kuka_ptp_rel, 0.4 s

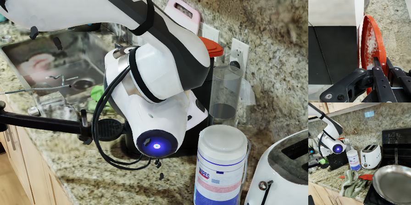R joints 36 21 -13 -122 130 114 -58, 589 429 334, 37 93 0, 2 0 100, 12. Camera 347 -357 742, 19 81 -55, 97 -23 0

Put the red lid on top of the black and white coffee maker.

PTP_REL {A1 0.32, A2 1.32, A3 0.47, A4 0.96, A5 0.98, A6 0.14, A7 -0.59}
GRIP(0.2)
